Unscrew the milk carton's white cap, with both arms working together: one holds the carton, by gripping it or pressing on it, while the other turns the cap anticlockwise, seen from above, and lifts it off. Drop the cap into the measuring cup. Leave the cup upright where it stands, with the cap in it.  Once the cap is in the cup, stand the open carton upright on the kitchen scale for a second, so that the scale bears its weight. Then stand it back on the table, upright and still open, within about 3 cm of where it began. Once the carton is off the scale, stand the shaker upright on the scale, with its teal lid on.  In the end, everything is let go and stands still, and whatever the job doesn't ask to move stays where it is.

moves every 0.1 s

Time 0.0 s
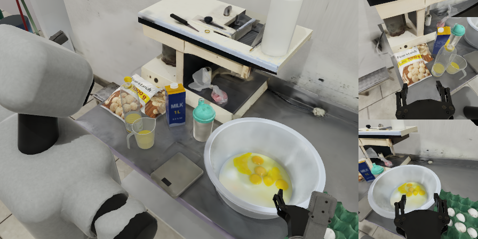C546 R574664341528526592596502471072e486684268 L405667476572558538547499412072e334670389

R496499506500499498500 L506501503500501500500
R492499512500497497500 L512502505499503499500
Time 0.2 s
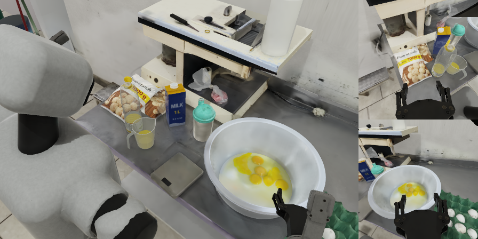C546 R573664343527525593596500472072e485684268 L406668477573558537546498411072e334670390

R484498524500494494500e495496491 L526503511498507498500
R478497534500493490500e494494488 L536504516498509497500e498482531
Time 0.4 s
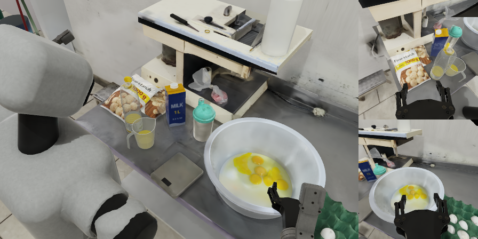C546 R570663348525523594597495475072e484683267 L413668479576556532541496409072e335668395

R468500544499490488500 L545505519497512497500e499475539
R463498551500488487500 L548510521496513498500
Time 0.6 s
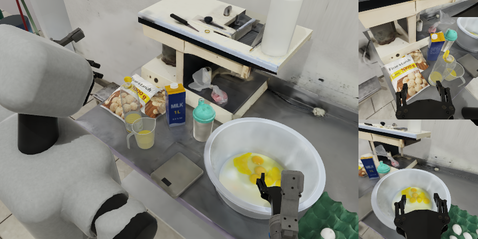C546 R563663357520522595597485482072e484683266 L422670483580555523532493406072e335663403

R462496554501487486487 L547508519496513498500
R462495554501487486487e510499501 L544506516496512498500
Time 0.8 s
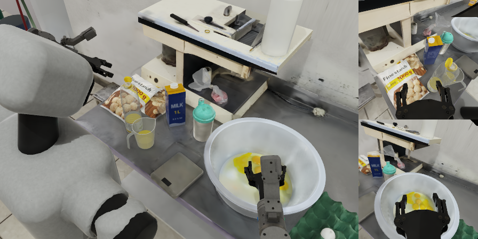C546 R558662366516520597597477489068e484684268 L430671486582554516525491404072e338660410

R462496554500487486482e515498502 L540504514496512498500
R460498554499487485488 L539503512496512498500e526480537
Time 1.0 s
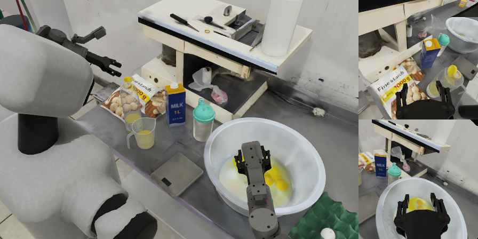C546 R549662379508519598594465499054e488683268 L440673489585553504514486402072e344656420

R461496555501487485483 L540502511496512499495e534484536
R461496554501486485488 L541503511497513500495
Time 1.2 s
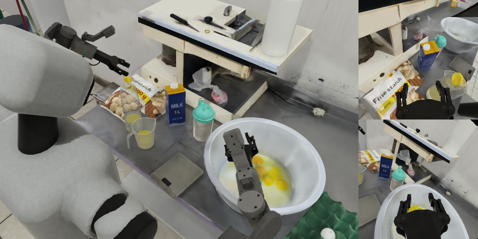C546 R541661390501518598589454508043e492684271 L448674491585553495505483401070e351653427

R462497554500486485483 L544501508497513498493
R462498554500486485488 L543500506496513498500
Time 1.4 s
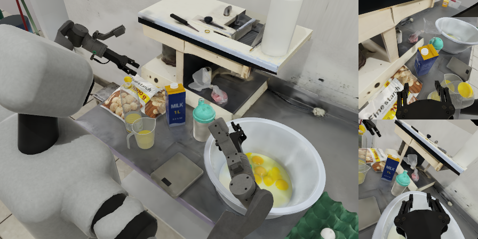C546 R533661401493519598582445516033e498684276 L457675492584552485494481402066e362652433

R462499554501487485483 L535500504497511499494e540478523
R462501553501487485488 L528499503498508500500
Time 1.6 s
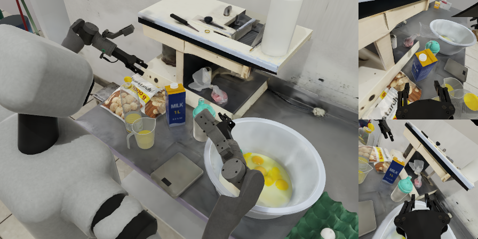C546 R526662412487520597574436523023e504684283 L464675492584550477486479403063e370648438

R462504553500486485483 L521502503500506502495
R463505554501487485489 L521503501500506502500
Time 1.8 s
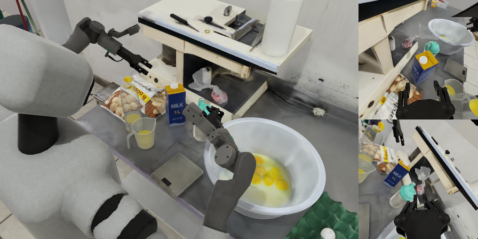C546 R518663423480522596563428529012e509683291 L468675492582550473482478404060e374642440

R464507554501487485485 L519502499500505502494
R463509553501487485491 L516503500500504503495
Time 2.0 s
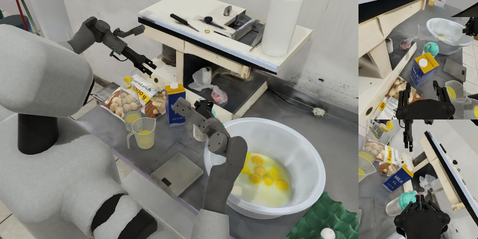C546 R511666434474524594552422534001e512682300 L473675491581550470479477405057e379637442

R465511553501488485500 L517501497500505502494
R464513553501488486500 L515504498502504504500
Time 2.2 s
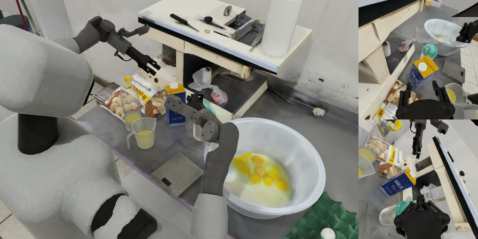C546 R506668442470526592543417537000e513681308 L476675491580550468476477406054e383633443

R465515552501488486500 L518504496502504504494
R466516552501488485500 L524502493502505503500
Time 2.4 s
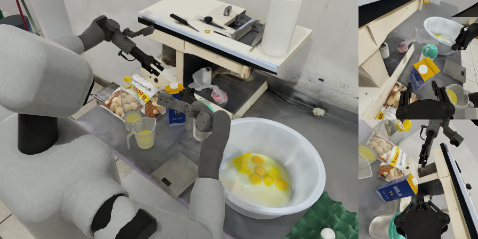C546 R497672455464529589527412540000e513678321 L481676489578553466474477406050e389630444

R471515545501489487500 L531502487504505505500
R475513539501491489500 L535502483505504506500
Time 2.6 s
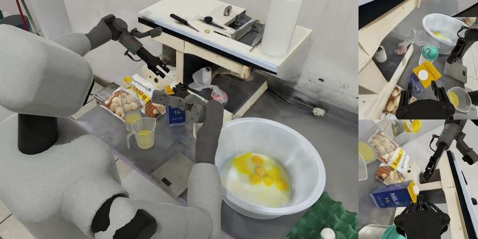C546 R491675464460532586516410541000e513675329 L487677487574557465472479406049e394628444

R484511527500495492500 L528500484504503504500
R487506518500496495500 L518499487503502503500
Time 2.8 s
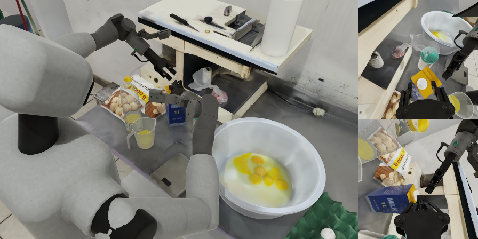C546 R488677469459534585510409541000e512672335 L492677484572560465471481406049e396627443

R494503509500498498500 L507499495
R498500503 L503499498
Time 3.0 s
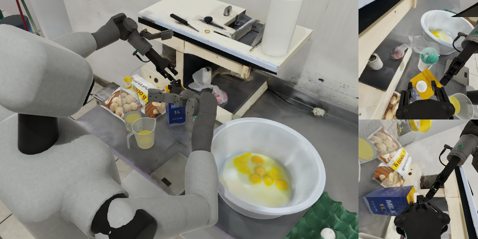C546 R487678470458534584509409541000e512672336 L494676483572561465471481406049e396626443

hold
hold
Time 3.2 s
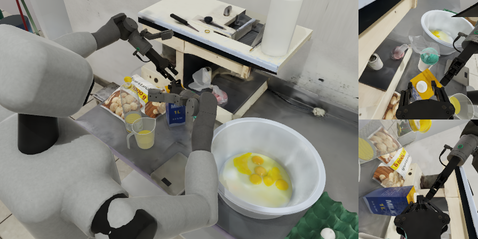C546 R487678470458534584509409541000e512672336 L494676483572561466471482406049e397626443

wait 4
R500502501 L500502499
R499504501 L500505498
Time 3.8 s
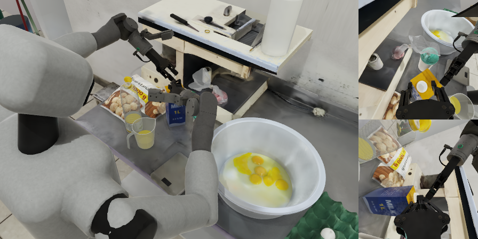C546 R487678470458534584509409541000e512671336 L494676483572561466471482406049e397626443

R499510501 L501511496
R499514502 L502517495
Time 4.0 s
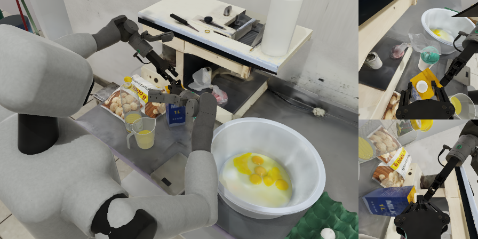C546 R487680471458534584509409541000e511672336 L494679482571561466471482406049e396627443

R499517501 L502516495
R498515500e504498498 L501514496
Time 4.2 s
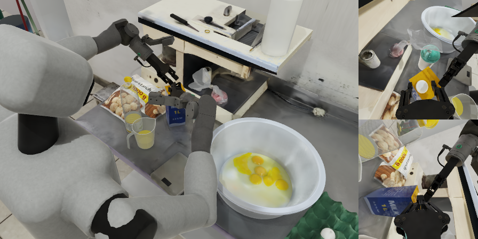C546 R487683471458534584509409541000e511672336 L494682481571561466471482406049e396629443

R499513500e506497498 L501509497
R502512499 L501506497
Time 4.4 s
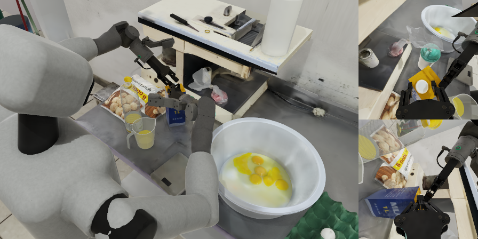C546 R486684472458533584509409540000e512671336 L494684481571561466471482406049e396630443

R502510499 L501502498
R502510499
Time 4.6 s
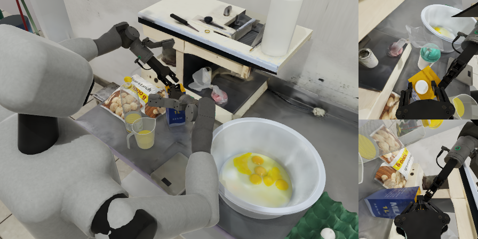C546 R486684472458533585509409540000e512671336 L495685480571561466471482406049e396630443

R502510499 L500500500500500500460
R502509498 L500500500500500500460
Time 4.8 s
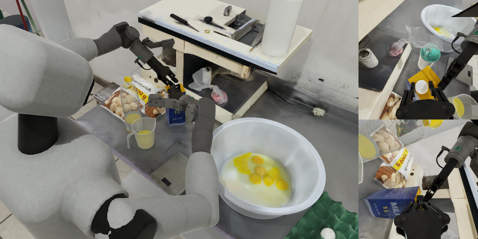C546 R486684472458532585509409539000e512671336 L495685481571561466471482406033e396630443

R501508498 L500500500500500500466
R502508498 L500500500500500500471
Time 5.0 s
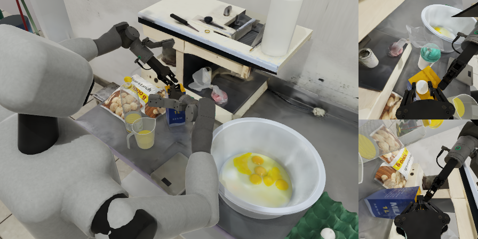C546 R486684472458532585509409540000e512671336 L495685481571562466471482406031e396630443

R502508498 L500500500500500500471
R501508498 L500500500500500500471
R501508498 L500500500499497500490
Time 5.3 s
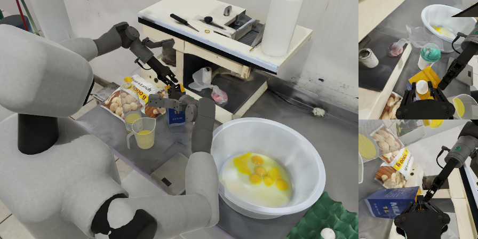C546 R487684472458532585509409540000e512671336 L495685481571562466472482406031e395630443

R502508498 L500500500499494501490
R501507498 L500500500499488503490e474493503
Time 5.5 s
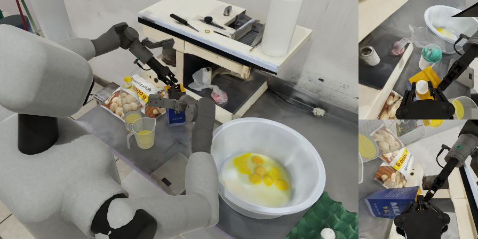C546 R487684472458532585509409540000e512671336 L495685481573562471478480404031e392630444

R501507498 L500500500499482504490e467494502
R501508498e506497498 L499500499500480505490
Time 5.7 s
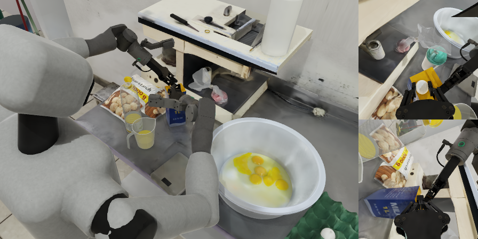C546 R487684472458532585510409540000e513671336 L495685481574564481493479403031e385629444

R500508498e506496498 L500500499500479505490
R501508498 L500500499500480504490
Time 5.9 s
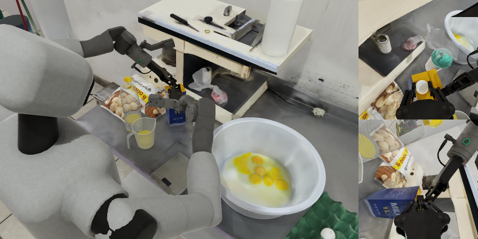C546 R487684472458532585509409539000e514670336 L495685481574566490506478403031e381629444

R501507498 L500500499499481504490
R501507498 L500500499499482504490
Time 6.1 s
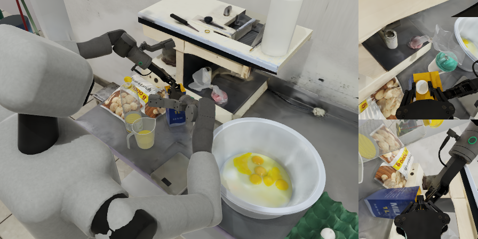C546 R487684472458532585509409540000e514670336 L495685482572569503525478406031e377631443

R501507498 L500499499500483503490
R501507498 L500499499500484503490e498515498
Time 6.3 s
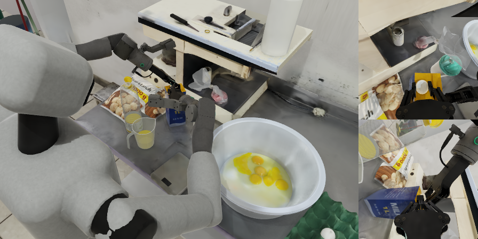C546 R487684472458532585509409540000e514670336 L495685482570571510535478409031e376632443

R501507498 L500500499499484503490e502515498
R501507498 L500500499499483503490
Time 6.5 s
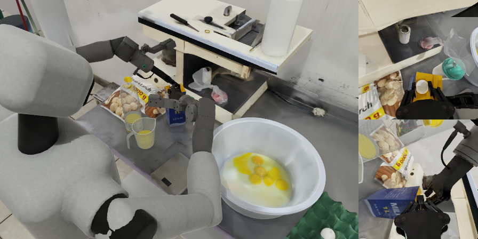C546 R487685472458532585509409540000e514670336 L494685482565573520549479416031e377636442

R501507498 L500500499499482504490
R501507498 L500500499499480505490
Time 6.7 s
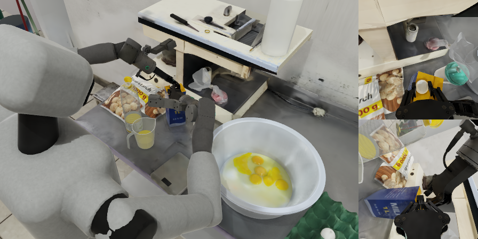C546 R487685472458532585509409540000e514670336 L494685482559575529562480424031e379637442

R501507498e505496499 L500500500499479505490
R501507498e506496499 L501500499499476505490
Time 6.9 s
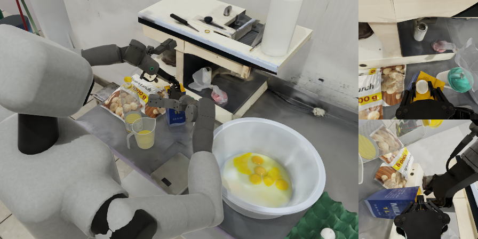C546 R486685472458532585510409540000e515670336 L494685483551578537575482436031e383638442

R502507498 L501500499499474506490
R501507498 L501498499499478505490
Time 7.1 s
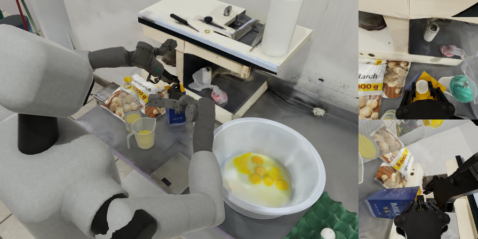C546 R486685472458532585509409540000e515669336 L494685483539580545586485452031e390639442

R501507498 L501496500499482504490e526502498
R502507498 L501496500499490502490
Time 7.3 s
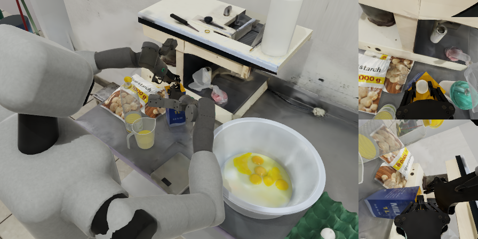C546 R487685472458532585509409540000e515669336 L493684483532581549591487462031e394639442

R502507498 L501496500
R501507498 L500497500
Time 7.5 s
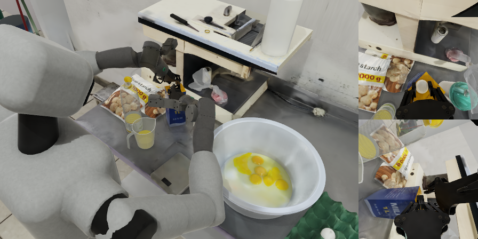C546 R487685472458532585509409540000e515669336 L493684483531581549592487463031e395639442

R501507498 L501498500
R501507498
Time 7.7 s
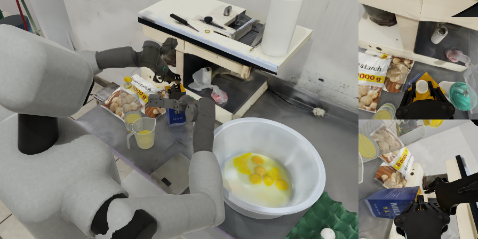C546 R487685472458532585509409540000e515669336 L493684483531581549592487463031e395639442

R501507498
R501507498
R501507498
R501507498
R501507498
R501503498 L500496500
R501499498 L500492501
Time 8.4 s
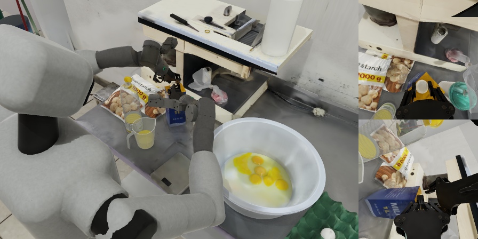C546 R487684472458533585509409540000e515669336 L494683483531581549592487463031e395638442

R504493493499501501500 L497488498501503500490
R507488489499502502500 L492487495501506500490
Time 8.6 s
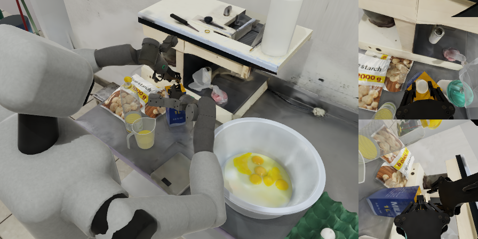C546 R488683470459534584510410542000e516669334 L493681482533581548591487460031e393637442

R518488475498504506500 L483491483502513500490e466491504
R524487464498506510500 L477494471503520499490e453492502
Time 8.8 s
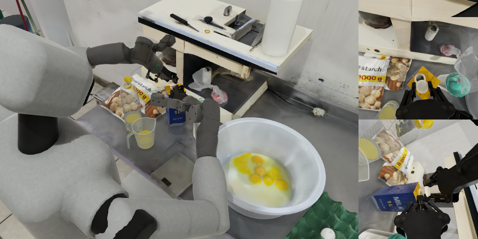C546 R491681464460533585517411543000e518671328 L490678477539580545585486450031e386636443

R532490455497508512500 L470504459503522502490
R533491451496508514500 L468513452503522504490
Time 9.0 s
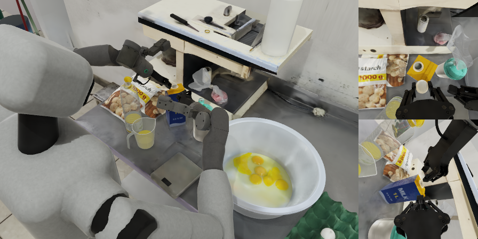C546 R496680457461533586525414544000e520673321 L486678471544580541579488440031e379635443

R536491450495509514500 L471524449503519507490
R536491451495509514500 L472531450502515510490
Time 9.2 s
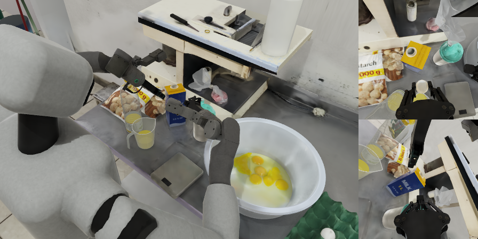C546 R505677444463532587540420546000e522674309 L479684457546582535568494427031e371636441

R536489452495509514500e500504456 L473537454500513511490
R538489452494509514500e498501458 L471540462499511512490
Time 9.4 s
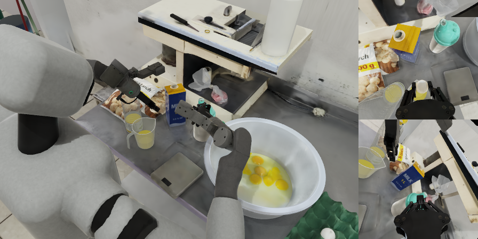C546 R511676437465532588548426546000e522674302 L475689450544584532562497422031e369637441

R539487453493509515500 L473536474497509510490
R541488453492509515500 L476530483496508508490
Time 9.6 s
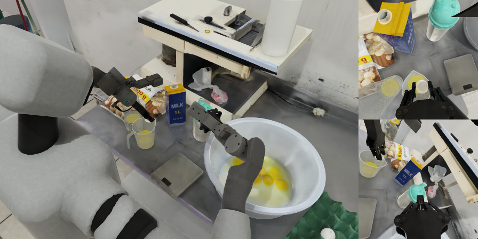C546 R520673425467533588562437547000e523673292 L469698443539589526555500417031e366638440

R540487454493509515500 L481520493497505505490
R540487455493509515500 L488512496498503503490
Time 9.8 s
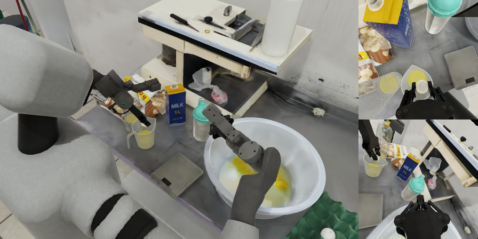C546 R528671415468534588572448546000e523671285 L466701442537590523553500415031e364638439

R534489461493508513500 L493506499
R530491467494507511500e499493481 L497503500
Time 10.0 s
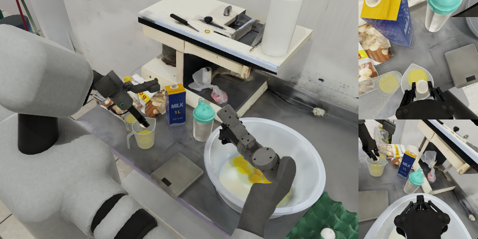C546 R535669408469536588579458545000e524669280 L465702441536591522552500415031e364638439

R520493478496504507500e499495488 L498502501
R515495486498503505500 L498502501e499493501
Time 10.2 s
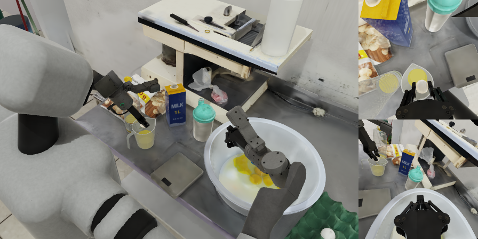C546 R538668404469537588581462544000e523668278 L465702441536591522552500415031e364638439

R507497493499502502500 L498502501e499493501
R503499498 L498500503
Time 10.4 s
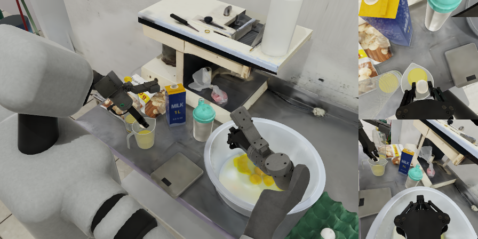C546 R540668403470537588583465543000e523667277 L465702441536591522552500414031e364636439

hold
R500498500
R500498500
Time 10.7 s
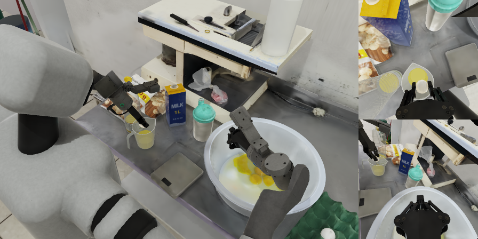C546 R539668402470537588583464543000e523667277 L464702441536591522552500415031e364636439

R501498500
hold
